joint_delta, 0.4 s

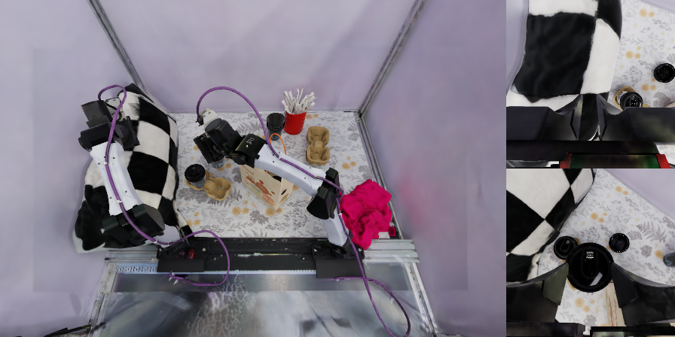R joints 60 118 123 -38 16 10, 313 168 284, 64 57 -52, 67 -74 1, 70. L joints 27 82 97 -61 6 6, 316 456 312, 67 22 -71, 32 -95 0, 24. Camera -184 4 957, 51 2 -86, 1 -100 -2

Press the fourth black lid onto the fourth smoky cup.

R544426235657458488459 L500500500500500500499
